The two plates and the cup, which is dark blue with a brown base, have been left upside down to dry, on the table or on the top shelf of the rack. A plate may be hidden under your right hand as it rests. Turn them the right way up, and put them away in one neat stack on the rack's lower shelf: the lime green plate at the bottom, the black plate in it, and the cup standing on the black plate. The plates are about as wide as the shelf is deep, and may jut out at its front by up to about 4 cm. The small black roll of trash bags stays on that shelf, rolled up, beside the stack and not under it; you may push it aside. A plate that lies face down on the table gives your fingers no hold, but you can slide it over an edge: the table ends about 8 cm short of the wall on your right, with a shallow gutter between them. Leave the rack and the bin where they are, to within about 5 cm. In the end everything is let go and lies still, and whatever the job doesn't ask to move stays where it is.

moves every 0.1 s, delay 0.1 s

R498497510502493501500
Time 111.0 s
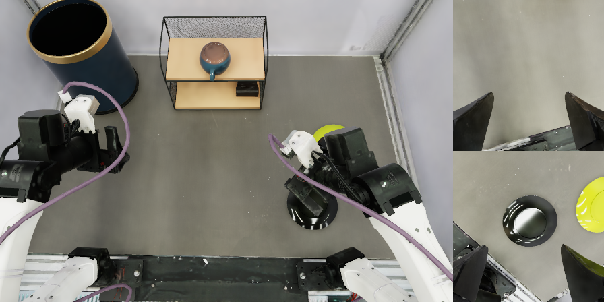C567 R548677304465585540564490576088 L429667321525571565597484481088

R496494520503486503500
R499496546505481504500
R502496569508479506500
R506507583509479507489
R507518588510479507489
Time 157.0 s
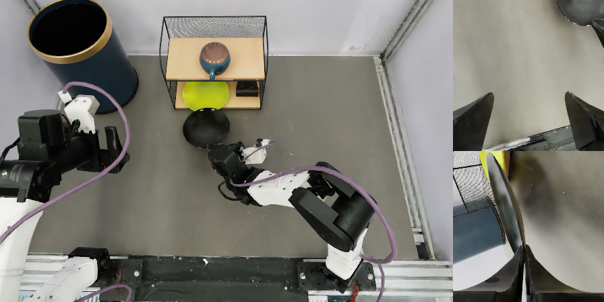C567 R486712346485550585518586452002 L429667321525572565597484481088

R490478506506501507498
R493483505505502505498
R498489503503502503498
R501495502
R503498501
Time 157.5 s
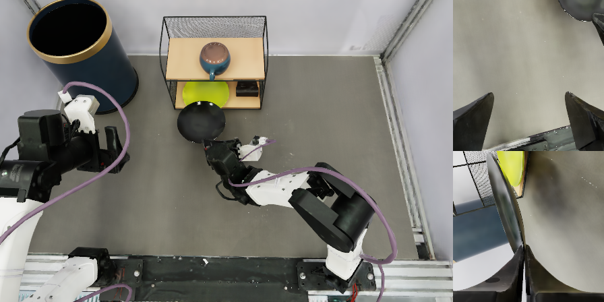C567 R483706347482545588512589457002 L429667321525572565597484481088

R502499500
hold
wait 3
R500502504499499499498
R499503509498499499498
R499505525497500499498
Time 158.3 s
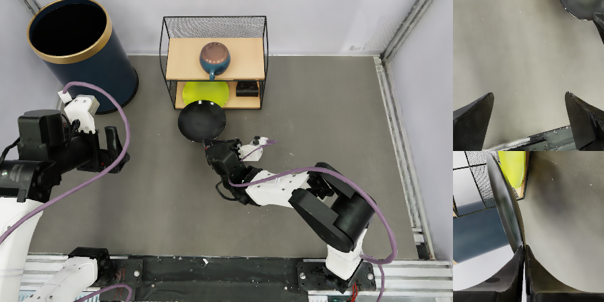C567 R483706348483544588512590457002 L429667321525572565597484481088

R497509537496500498498
R499517549495501497498
R500527551493501495498
R499534549493500495498
R497534548493500496498
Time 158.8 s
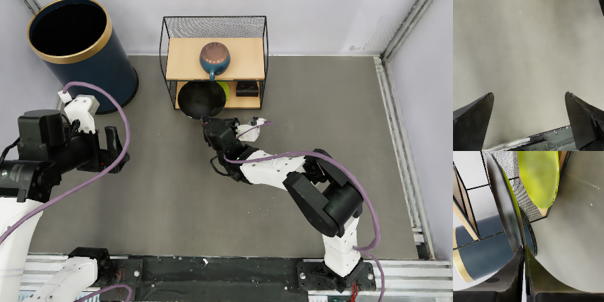C567 R482702366487541590505591459002 L429667321525572565597484481088

R497538542495500497498
R498542537496500498498
R499545522496499497498
R498546512496498497498
R498536503496497498498
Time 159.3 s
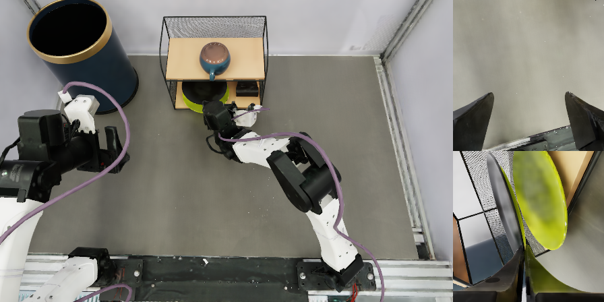C567 R482709381492543590503590457002 L429667321525572565597484481088

R497524502498496499498
R496513502499496500498
R496509502500497500498
R497510502499497500498
R497511501499497500498
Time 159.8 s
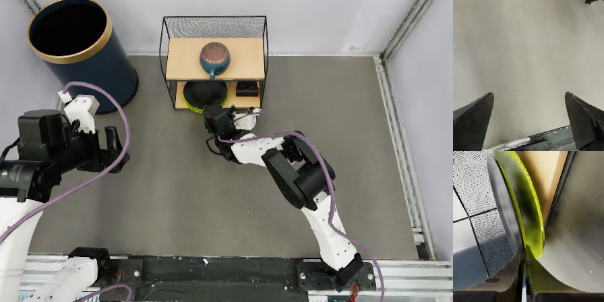C567 R483716382493546589505589454002 L429667321525572565597484481088

R498511501499497500514
R498512500499497499511
R498511500499497499509
R500513498498497498500
R502513498497498498500
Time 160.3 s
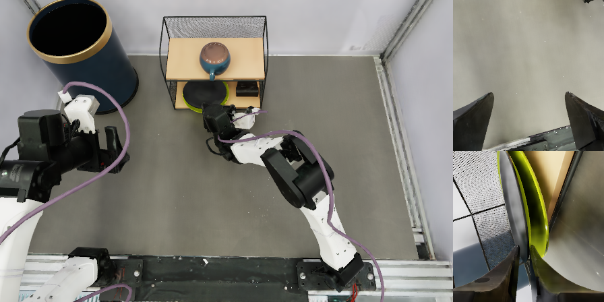C567 R481716382491544589504590456013 L429667321525572565597484481088

R503510498497499498500
R503507498498500498500
R501505497
R501505497
R501505497
R501505497
R501505497
R502505497
R502504498
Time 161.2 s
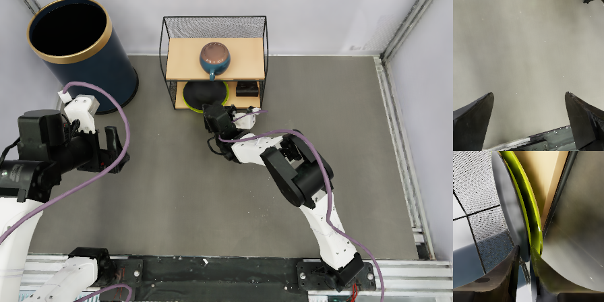C567 R482718382490545589505589455013 L429667321525572565597484481088

R502503499
R502503499
R502502499
R502502500
R502501500
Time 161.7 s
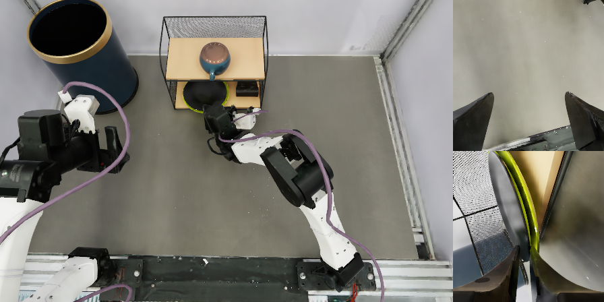C567 R482718382491546588506589454013 L429667321525572565597484481088

R502501500
hold
R503498496
R504496492
R507492480500500495500
R512487470500500491500
R515480461501496476500
R513473458503491464500
R511463463505486451506
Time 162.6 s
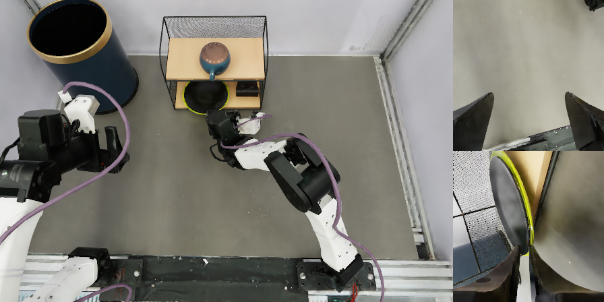C567 R486718377495546589511588455012 L429667321525572565597484481088

R512452470507484443506
R513445478507484440514
R513442482506485438510
R510437488505486438516
R510433490504487438510
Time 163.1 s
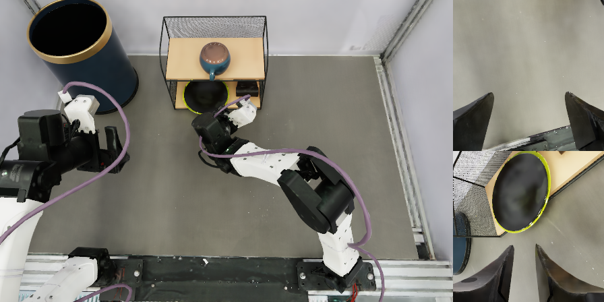C567 R488705366505541591567566467027 L429667321525572565597484481088

R509430494503488440514
R508429496502489442508
R505434505502491454508
R502442513502493464500
R502464516502497480500
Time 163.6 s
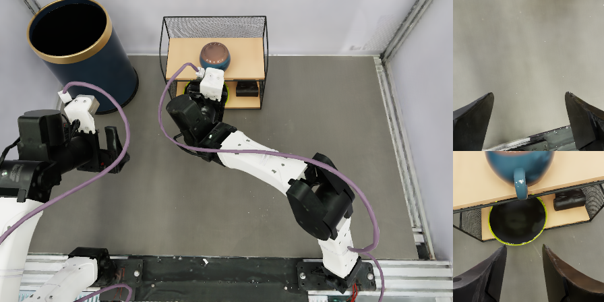C567 R487681366513529595598513483044 L429667321525572565597484481088

R500484517501499491500
R501501510499500495500
R501504506498500497500
R502500504
R501496502
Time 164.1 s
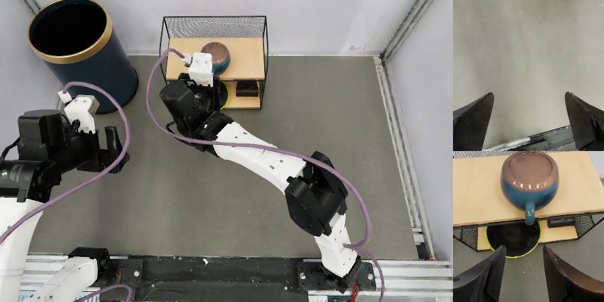C567 R486672371514524596599499485045 L429667321525572565597484481088

R500495502
R500496502
R500496502
R500498502
hold
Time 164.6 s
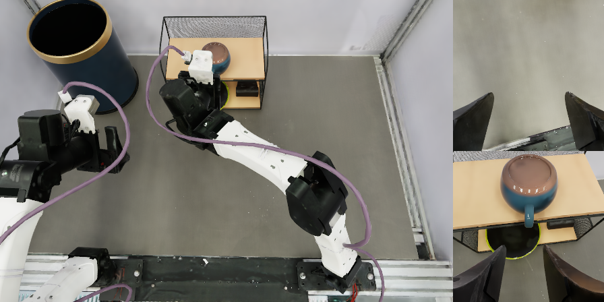C567 R486671371515524596599499485045 L429667321525572565597484481088

R499502500
R498502500
R498502500
R498501500
hold
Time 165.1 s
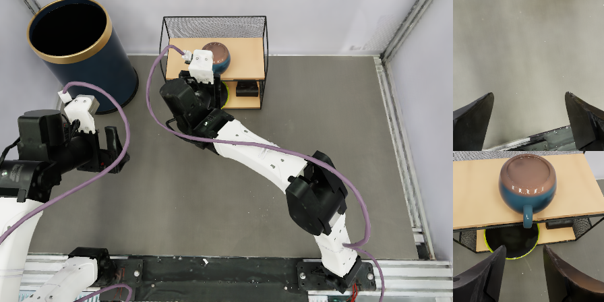C567 R487671372515525596599498485045 L429667321525572565597484481088

hold
hold
R499500503501499501500
R499500507501498501500
R501503516501498501490
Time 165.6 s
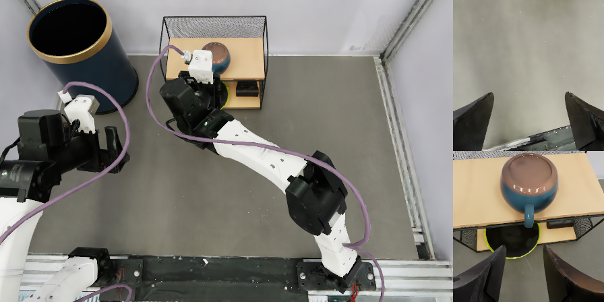C567 R486671372514525596599498486045 L429667321525572565597484481088

R504505524501498502490
R505506529502499502489
R505505529502499502495
R502501523503500502500
R499497517503500503500
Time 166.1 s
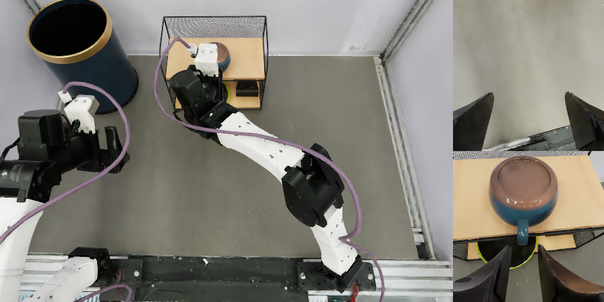C567 R489675379514527595599496486033 L429667321525572565597484481088

R497494510503500503500
R497493506503500503500
R498493504503500503477
R498494503503500503477
R499495503502500503475
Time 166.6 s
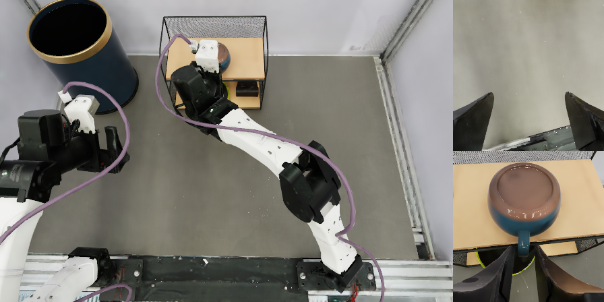C567 R490676383514526595599497487019 L429667321525572565597484481088

R500496502502500502488
R500496501501500501489
R501496500500500500489
R502489499500501500490
R504481498
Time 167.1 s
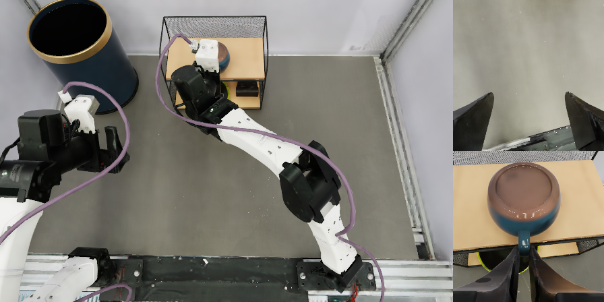C567 R489676383513526596599497487012 L429667321525572565597484481088

R503470489501502501490
R503459481503503503490
R498454464506501506490
R496450448508498508490
R492452432509490509490
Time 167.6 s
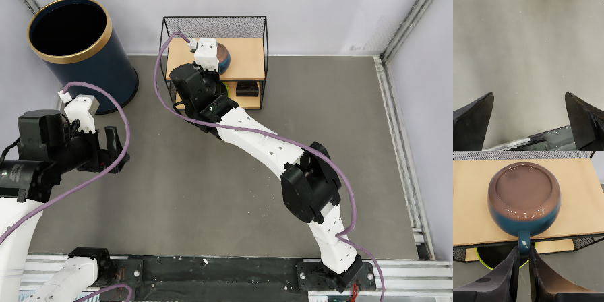C567 R490675382514529595599494487012 L429667321525572565597484481088

R490454426510484511490
R490463431511481513490
R490472437511478513490
R489485442510476513490
R486494444510474513490
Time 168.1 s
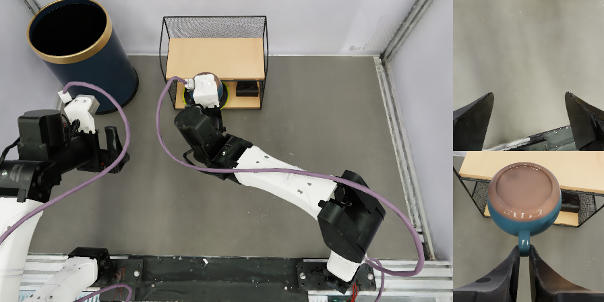C567 R487674352491529595599495511012 L429667321525572565597484481088

R484501449510472514490
R482504454511471515490
R483507463511472516490
R483509470512474517490
R487514479510480515490
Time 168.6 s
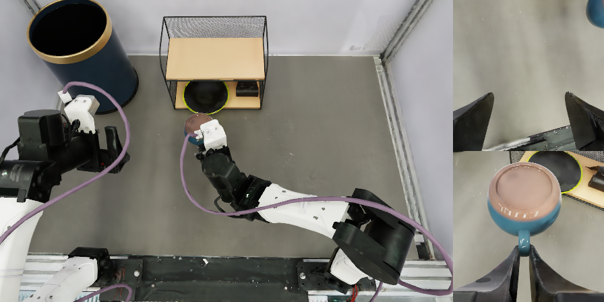C567 R486692334461530587591497542012 L429667321525572565597484481088

R491520487509485513490
R495525494505492508490
R501529496502497503490
R500509500503500504490
R497489502505500508490
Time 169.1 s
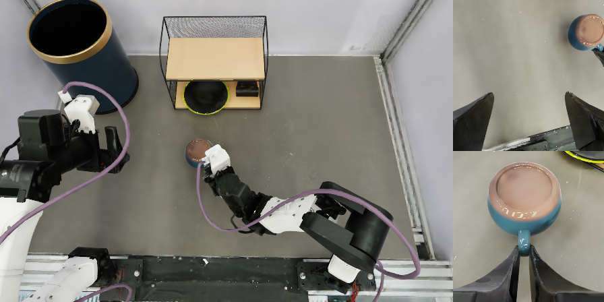C567 R487712327449533579583496555012 L429667321525572565597484481088

R495478504506500510490
R495476504506500510490
R496479503506501509490
R497480502505501508490
R497481502505500508490
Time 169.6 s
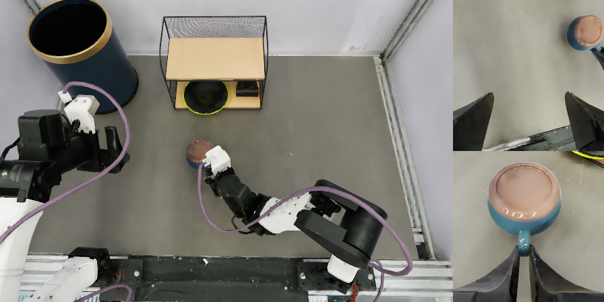C567 R486712327448532580583497555012 L429667321525572565597484481088

R497482502504501506490
R496484502504500505490
R497486502503500504490
R498489502502501503490
R500494501
